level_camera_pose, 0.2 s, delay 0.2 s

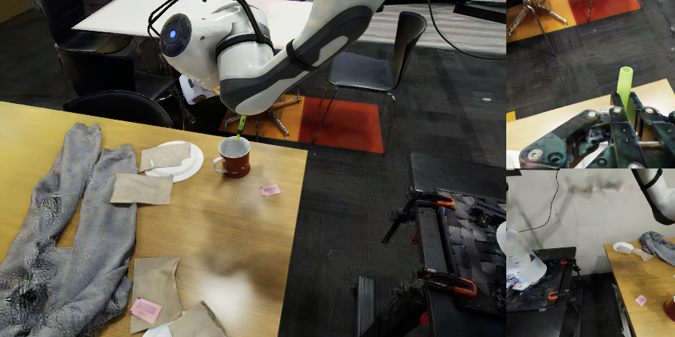R -12 439 688, 33 72 61, 87 3 -50, 11. Camera 668, 0 72 70, 100 -1 0
R497610422533572561587503450011

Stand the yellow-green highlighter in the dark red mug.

R494609425533568565589500455000
